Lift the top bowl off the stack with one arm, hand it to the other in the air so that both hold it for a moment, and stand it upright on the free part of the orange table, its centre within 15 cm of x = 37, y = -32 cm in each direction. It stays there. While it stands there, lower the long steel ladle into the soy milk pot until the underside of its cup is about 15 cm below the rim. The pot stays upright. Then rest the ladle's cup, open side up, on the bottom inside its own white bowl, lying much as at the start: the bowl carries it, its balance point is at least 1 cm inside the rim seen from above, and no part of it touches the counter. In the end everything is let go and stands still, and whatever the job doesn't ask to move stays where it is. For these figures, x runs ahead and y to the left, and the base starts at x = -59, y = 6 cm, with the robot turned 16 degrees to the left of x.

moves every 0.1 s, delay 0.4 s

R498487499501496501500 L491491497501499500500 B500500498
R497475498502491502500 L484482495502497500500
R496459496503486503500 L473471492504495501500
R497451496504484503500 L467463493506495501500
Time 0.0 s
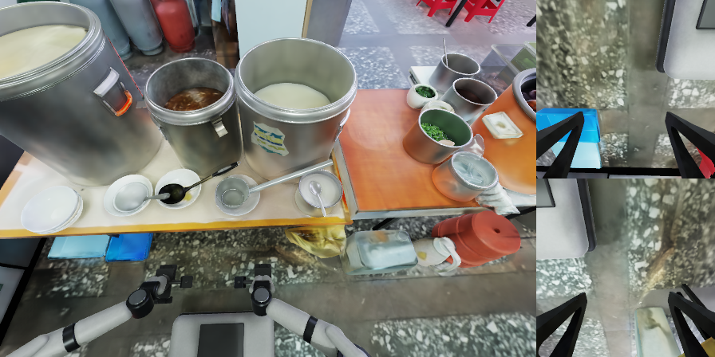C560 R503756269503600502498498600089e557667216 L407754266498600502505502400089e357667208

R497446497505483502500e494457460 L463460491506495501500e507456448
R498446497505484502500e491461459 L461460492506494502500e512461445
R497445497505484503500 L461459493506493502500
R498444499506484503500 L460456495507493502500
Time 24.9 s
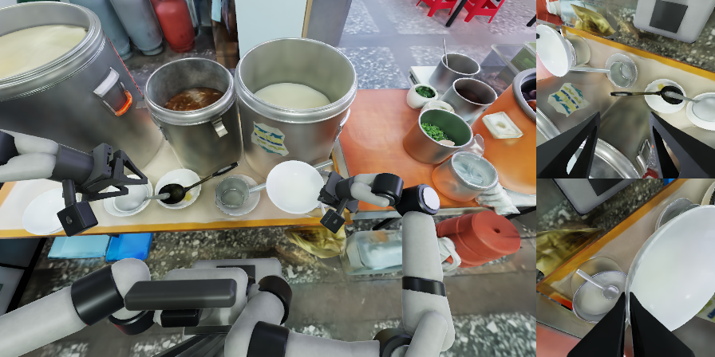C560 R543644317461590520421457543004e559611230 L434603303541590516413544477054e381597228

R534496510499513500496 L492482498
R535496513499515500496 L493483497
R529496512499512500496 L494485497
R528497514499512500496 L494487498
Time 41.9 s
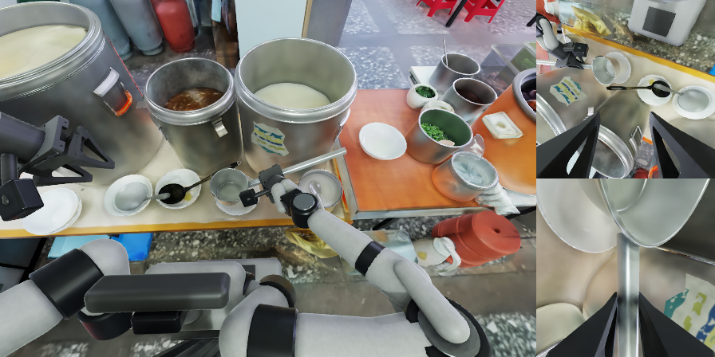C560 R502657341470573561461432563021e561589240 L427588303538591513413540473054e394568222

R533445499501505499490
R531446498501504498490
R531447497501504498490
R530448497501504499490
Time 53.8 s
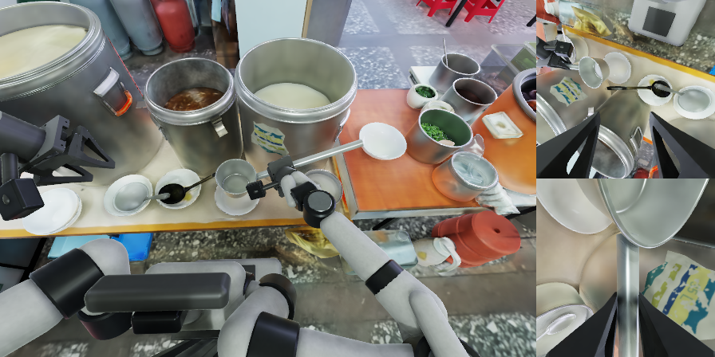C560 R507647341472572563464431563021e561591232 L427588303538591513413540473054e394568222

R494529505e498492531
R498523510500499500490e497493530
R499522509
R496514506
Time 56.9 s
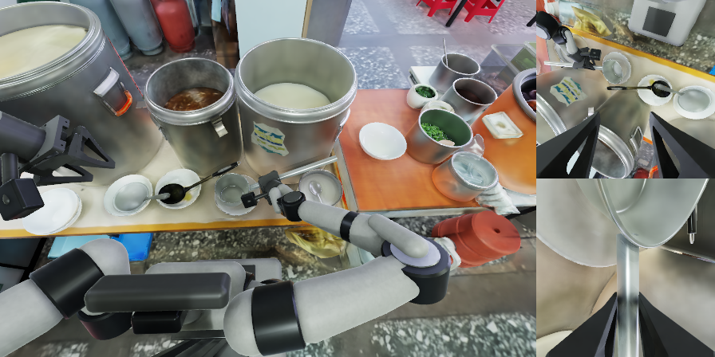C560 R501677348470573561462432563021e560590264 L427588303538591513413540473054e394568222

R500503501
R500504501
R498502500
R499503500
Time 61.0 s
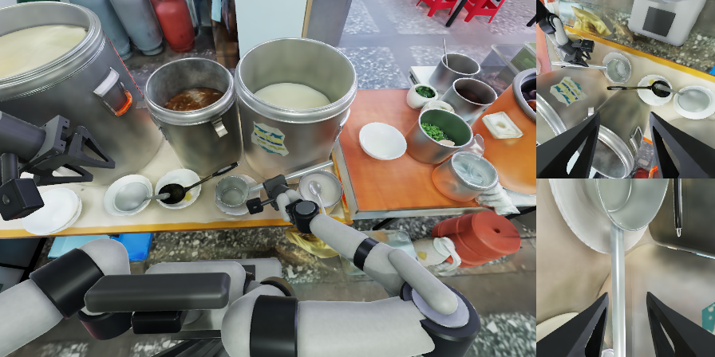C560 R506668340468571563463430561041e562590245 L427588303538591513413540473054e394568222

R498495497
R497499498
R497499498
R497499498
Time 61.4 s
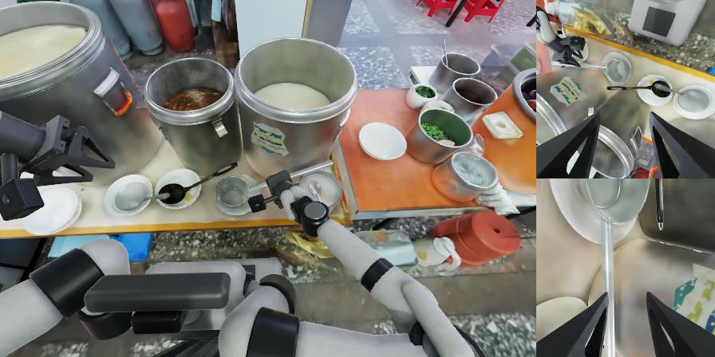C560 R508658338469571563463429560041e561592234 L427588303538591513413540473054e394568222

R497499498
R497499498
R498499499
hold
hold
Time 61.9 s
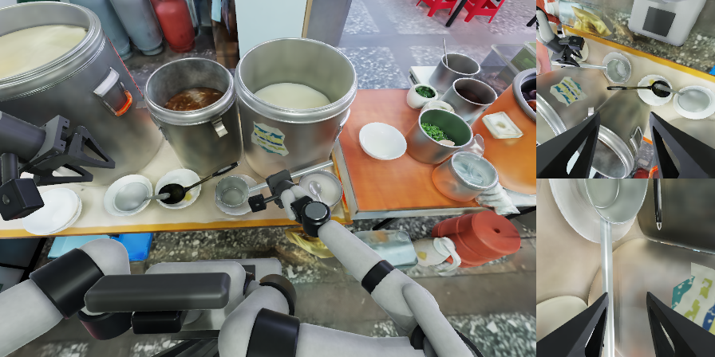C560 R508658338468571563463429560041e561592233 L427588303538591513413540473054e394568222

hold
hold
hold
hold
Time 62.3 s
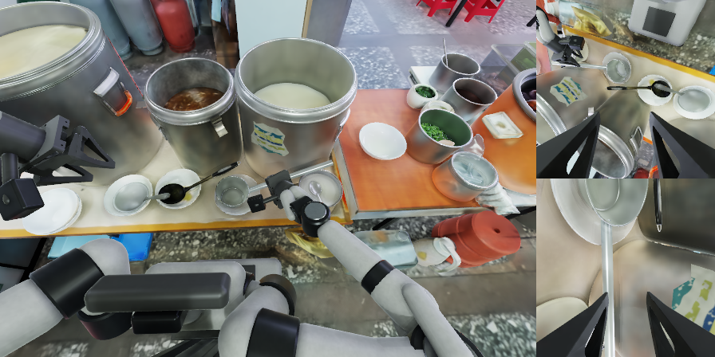C560 R507658337468571563463430561041e561592233 L427588303538591513413540473054e394568222

hold
hold
hold
hold
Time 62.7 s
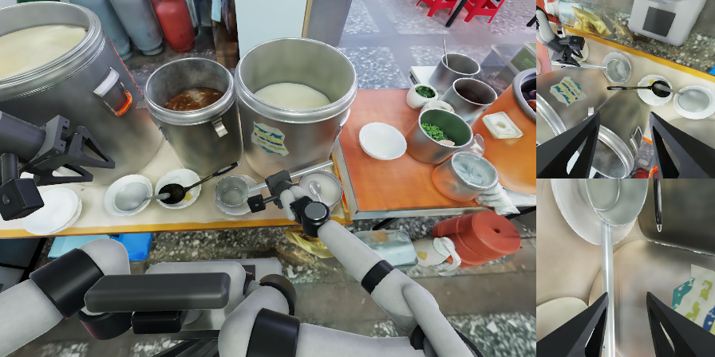C560 R507658337468571563463430561041e561592233 L427588303538591513413540473054e394568222

hold
hold
hold
hold
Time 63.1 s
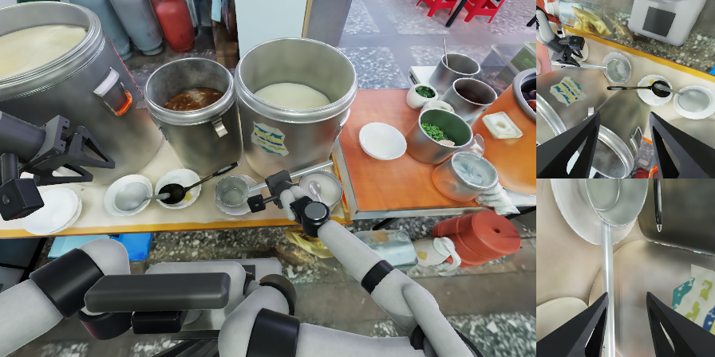C560 R507658337468571563463430561041e561592233 L427588303538591513413540473054e394568222

done
